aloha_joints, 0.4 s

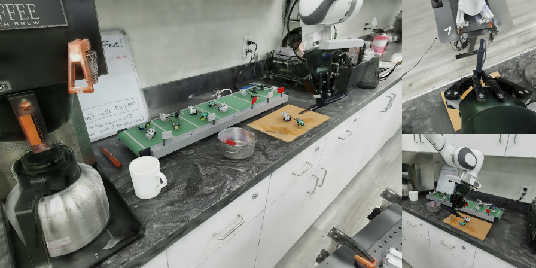R joints -35 13 24 -113 -4 100 2, 461 -98 133, -42 8 -90, 20 98 0, 20. Camera 46 625 425, 75 -45 -49, -52 -86 -1
[-0.614, 0.235, 0.427, -1.976, -0.075, 1.751, 0.033, 0.23]

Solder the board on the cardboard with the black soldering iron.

[-0.615, 0.261, 0.428, -1.952, -0.076, 1.724, 0.042, 0.00]
